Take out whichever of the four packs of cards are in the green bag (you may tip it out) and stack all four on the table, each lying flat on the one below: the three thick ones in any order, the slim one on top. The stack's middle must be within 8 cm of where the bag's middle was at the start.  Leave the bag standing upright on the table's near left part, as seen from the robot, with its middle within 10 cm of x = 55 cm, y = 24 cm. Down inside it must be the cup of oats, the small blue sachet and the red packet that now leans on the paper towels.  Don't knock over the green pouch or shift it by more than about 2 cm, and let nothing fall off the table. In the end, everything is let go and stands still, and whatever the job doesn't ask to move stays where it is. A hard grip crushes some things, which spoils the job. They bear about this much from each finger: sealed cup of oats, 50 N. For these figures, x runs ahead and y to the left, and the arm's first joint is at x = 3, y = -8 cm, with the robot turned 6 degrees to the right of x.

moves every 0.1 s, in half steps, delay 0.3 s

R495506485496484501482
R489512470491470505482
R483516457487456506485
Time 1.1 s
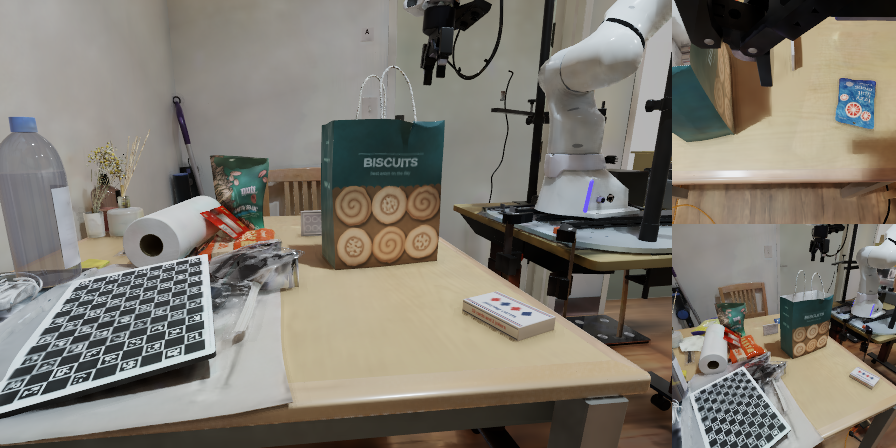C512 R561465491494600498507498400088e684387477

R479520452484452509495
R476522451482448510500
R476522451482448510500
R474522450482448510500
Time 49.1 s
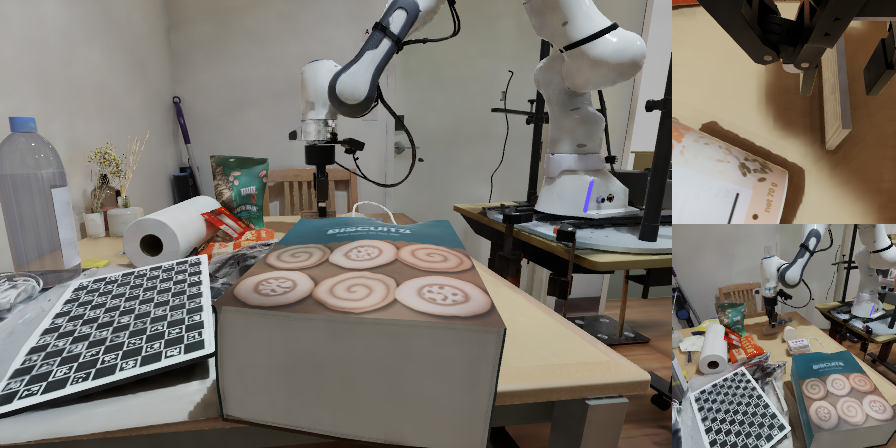C512 R491543478501600501510500400039e582404468

R496498501
hold
R501496497
R503498497
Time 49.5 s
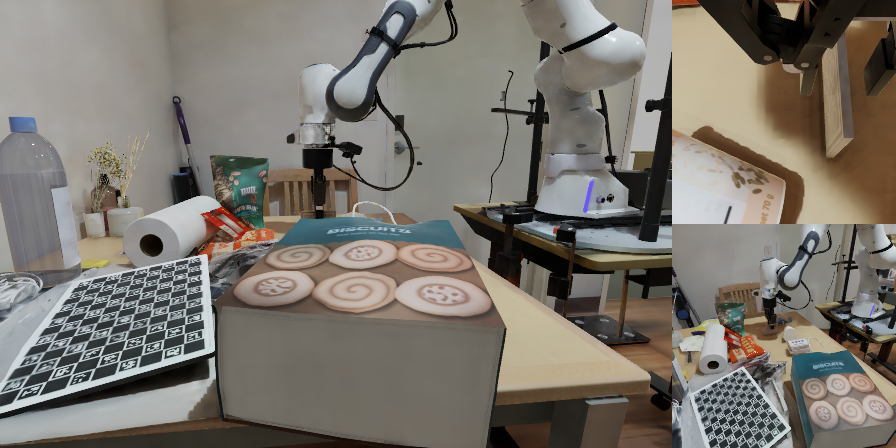C512 R489545478500600500510500401039e581406468

R504498499
R504498501
R504498501
R504498501
R504498501
R504498501
R504498501
R504498501
R504498501
R504498501
R504498501
R504498501499500498462
R504498501499500498462
R504498501499500498466
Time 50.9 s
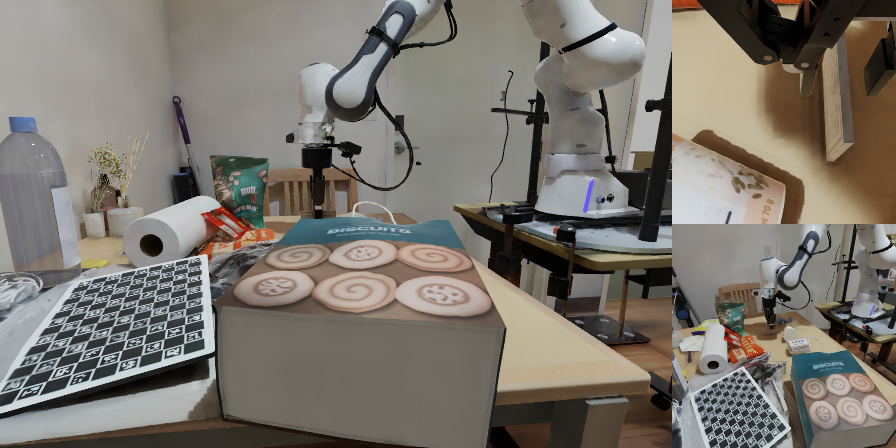C512 R489545478499600500510500401039e581406468

R503498501500500500475
R502498499500500500484
R502498499500500500493
R502498499500500500494
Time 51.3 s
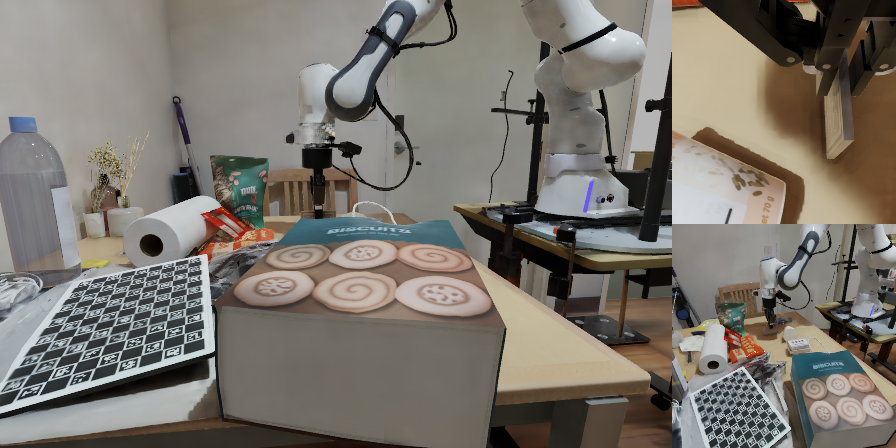C512 R489545478500600500510500401012e581406468

R502498499500500500494
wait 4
R503468497
R503436495
R509406476515502502494
R519390459530502501494
R530392434545506503494
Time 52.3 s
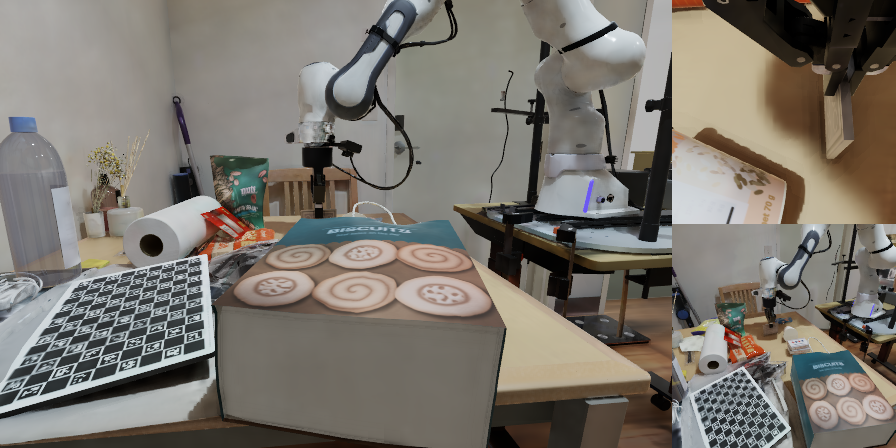C512 R489544478500600500510500401006e581405468

R538402415551508503494
R541430410550508505494
R536454415548508506494
R530472434542508506494
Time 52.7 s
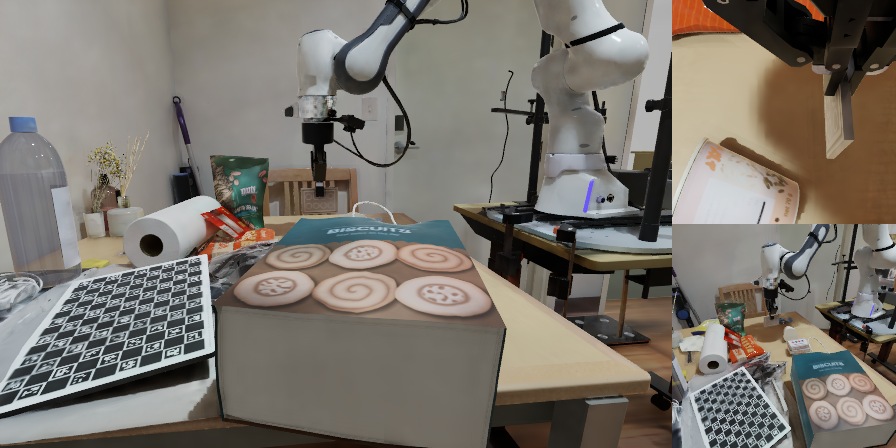C512 R491528471500599513511512401006e589398463

R523486440542508506494
R518492438542508508494
R511494436540508508494
R504498425543506510494
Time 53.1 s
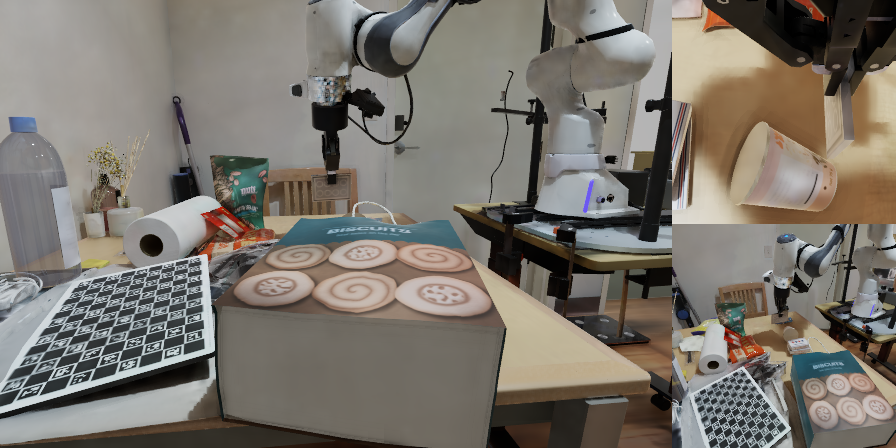C512 R499520456501594534509533406006e597394453

R498502421545506509494
R493506423543506512494
R492514419545504511494
R491522417545504511494
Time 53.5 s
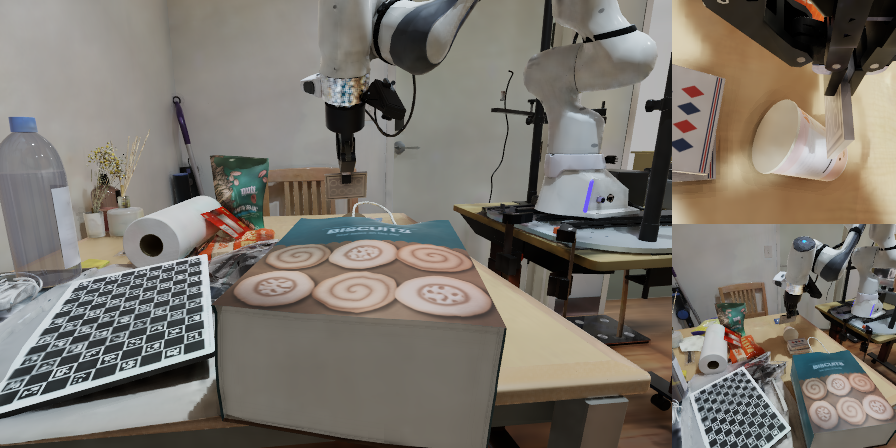C512 R506519446502587549507549413006e600395445

R488526420543504512494
R486538421546502513494
R485544425543502512494
R483548432542502512494
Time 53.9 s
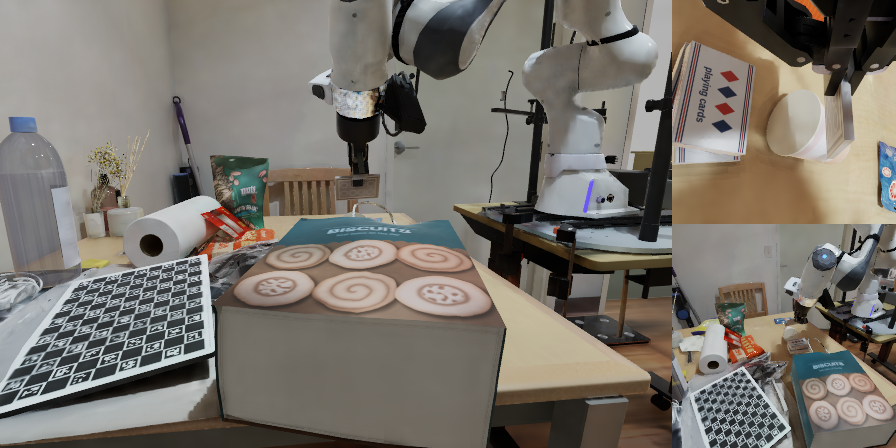C512 R511519436503578563505563422006e600400436

R477542446533502511494
R470544465523500512494
R468542478514500512494
R469540489509500510494
